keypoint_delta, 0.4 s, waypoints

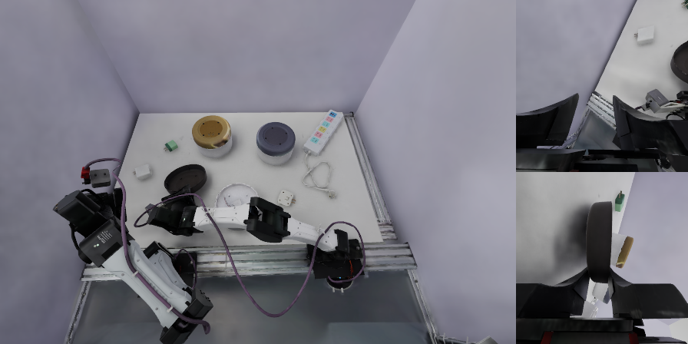R -268 785 375, -32 44 84, -18 -90 40, 35. L -462 619 222, -62 53 58, 78 46 42, 71. Camera 857, 1 86 51, 100 -2 0

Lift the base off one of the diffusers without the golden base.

R499508501496462518510525489 L496498502488494499494492492
